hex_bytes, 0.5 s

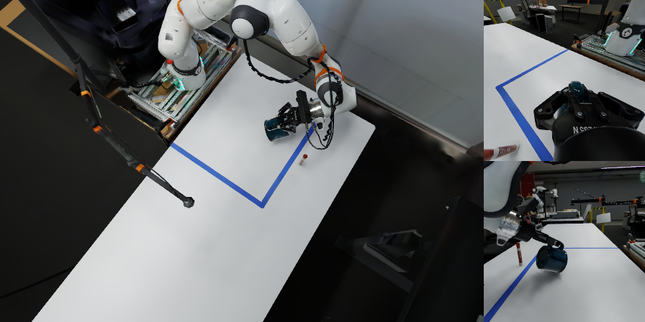R 143 1179 528, -85 51 -9, -11 -1 99, 26. Camera 1310, 0 96 29, 100 0 0

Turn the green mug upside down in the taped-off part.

8688929F76354329C6FFF
